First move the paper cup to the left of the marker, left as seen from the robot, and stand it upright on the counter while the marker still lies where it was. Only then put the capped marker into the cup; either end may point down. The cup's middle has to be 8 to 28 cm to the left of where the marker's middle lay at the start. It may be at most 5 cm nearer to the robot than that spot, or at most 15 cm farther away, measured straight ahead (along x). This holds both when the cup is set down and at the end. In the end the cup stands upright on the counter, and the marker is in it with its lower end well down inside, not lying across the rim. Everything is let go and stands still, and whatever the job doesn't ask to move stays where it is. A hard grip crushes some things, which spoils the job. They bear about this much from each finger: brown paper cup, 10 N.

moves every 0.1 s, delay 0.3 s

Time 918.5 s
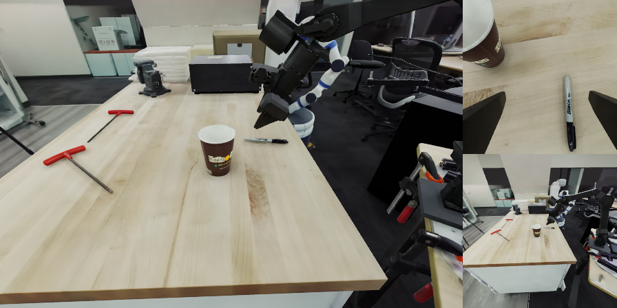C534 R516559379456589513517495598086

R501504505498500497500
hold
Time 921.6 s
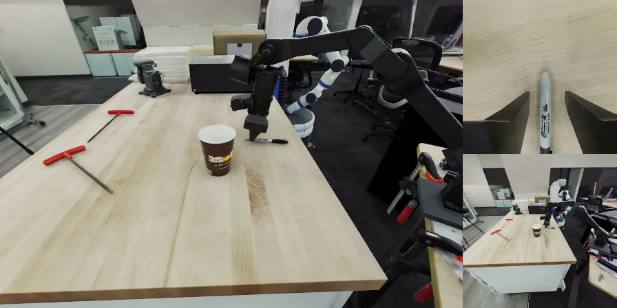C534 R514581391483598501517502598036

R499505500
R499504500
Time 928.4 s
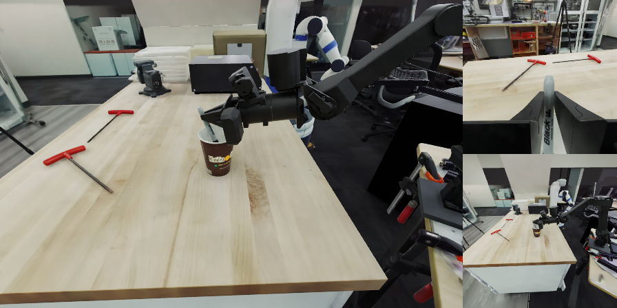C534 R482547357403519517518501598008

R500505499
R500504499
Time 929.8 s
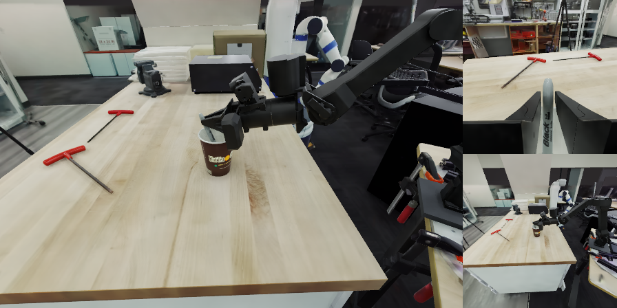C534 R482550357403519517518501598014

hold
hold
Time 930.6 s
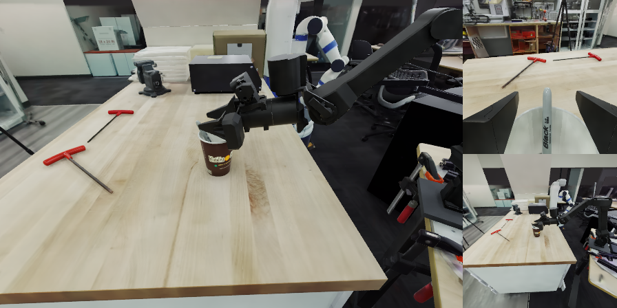C534 R483549356403519517518501598070

R507492498
R510490498
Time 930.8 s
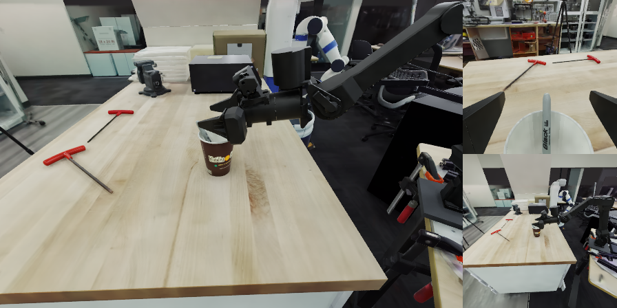C534 R484546356403519517518501598088

R511490498
R511491498
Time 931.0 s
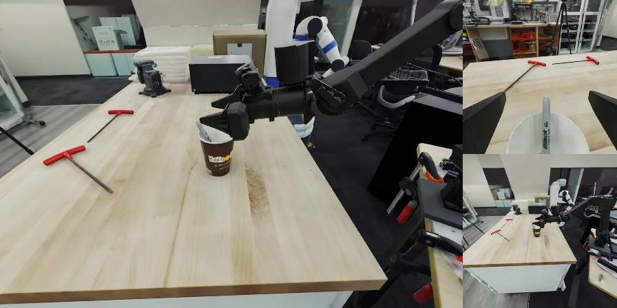C534 R485544356403519517518501598086

R511490498
R512490497
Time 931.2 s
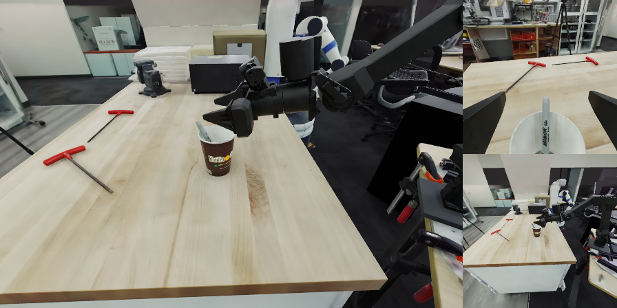C534 R487542356403519517518501598086

R512491498
R510491498
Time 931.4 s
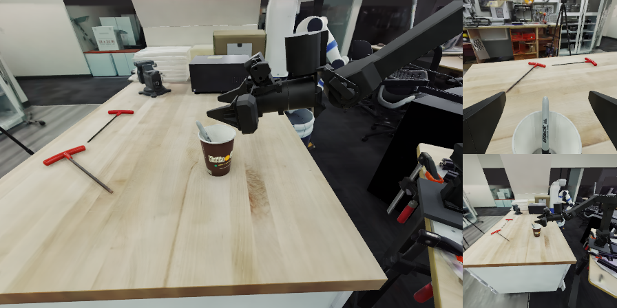C534 R489540355403519517518501598086

R510493498
R511493497
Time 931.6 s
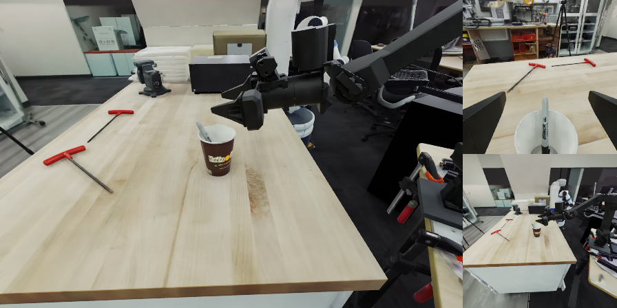C534 R492538355403519517518501598086

R512492498
R512491498
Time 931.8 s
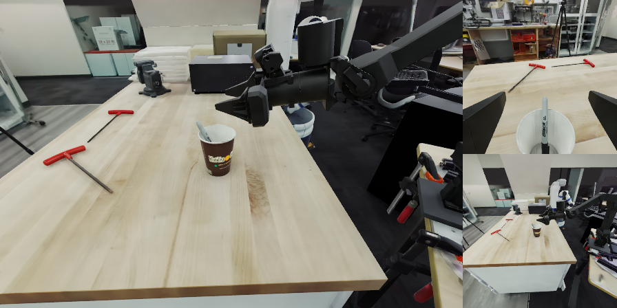C534 R493537355403519517518501598086

R513492498
R510494498
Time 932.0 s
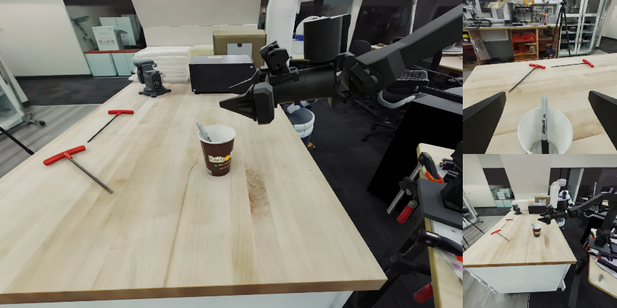C534 R496535354403519517518501598086

R504497499
hold
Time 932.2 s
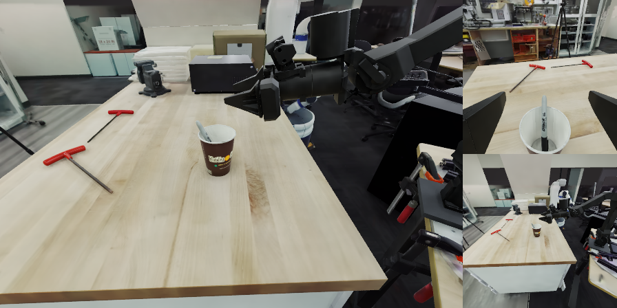C534 R498533354403519517518501598086

hold
hold
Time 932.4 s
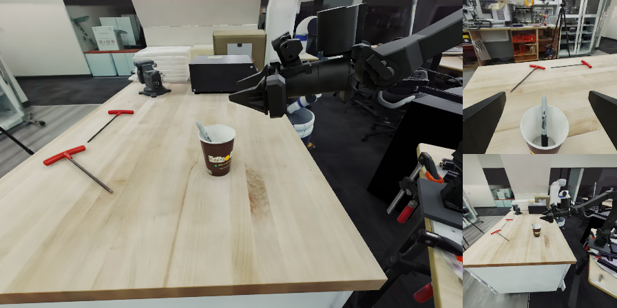C534 R500532353403519517518501598086

hold
hold
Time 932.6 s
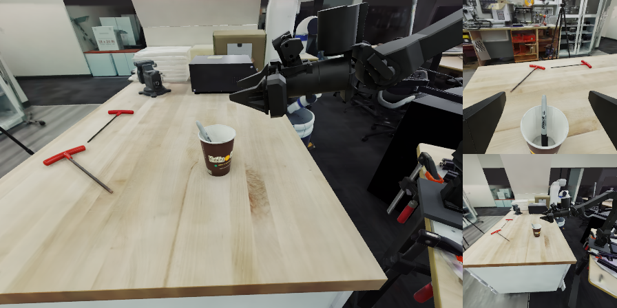C534 R500532353403519517518501598086

hold
hold
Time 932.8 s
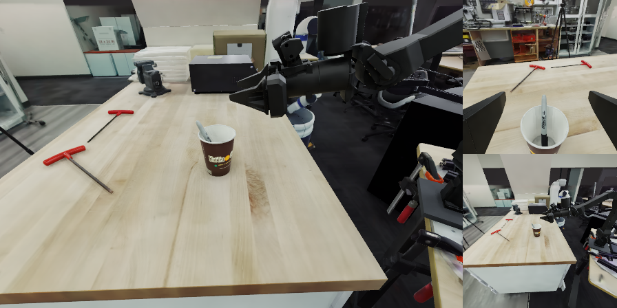C534 R500532353403519517518501598086

hold
hold
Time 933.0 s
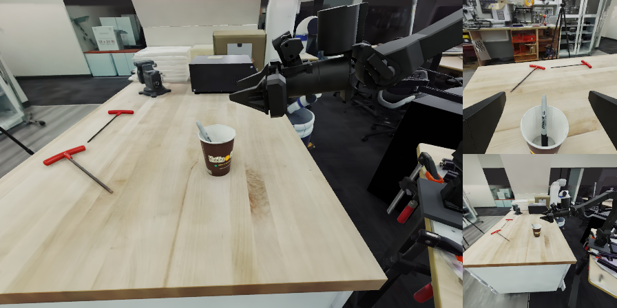C534 R500532353403519517518501598086

hold
hold
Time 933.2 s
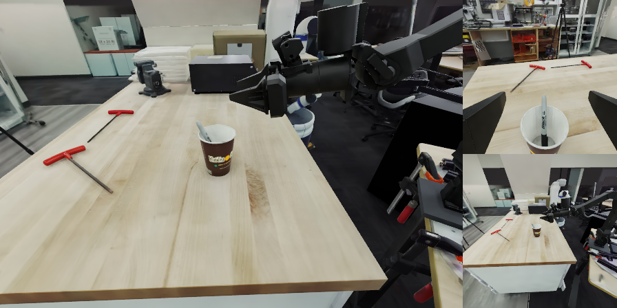C534 R500532353403519517518501598086

hold
hold
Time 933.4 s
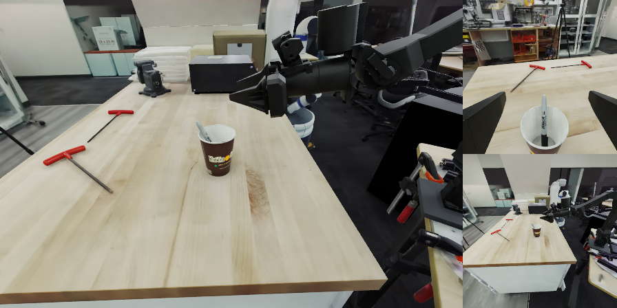C534 R500532353403519517518501598086

done
